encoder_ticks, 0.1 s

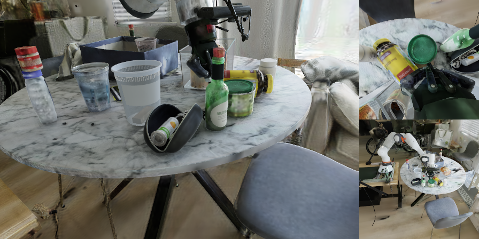R joints -12 42 -18 -95 -11 140 -96, 600 -371 61, -7 -33 -94, -98 19 1, 0. Camera 98 -650 262, 69 56 -46, 60 -80 -6
1914,2524,1847,963,1923,3642,958,0

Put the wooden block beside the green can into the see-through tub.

1967,2486,1804,855,1853,3740,975,0
